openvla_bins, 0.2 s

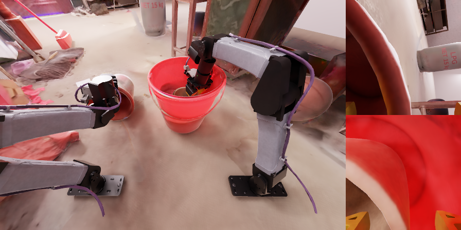R 112 -110 611, -11 54 84, 87 -35 34, 45. L -298 -137 564, -42 -59 69, 18 -80 -57, 71. Camera 562, -1 -64 -77

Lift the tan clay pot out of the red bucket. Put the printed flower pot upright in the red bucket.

128 128 127 128 128 128 109 128 128 128 128 128 128 182
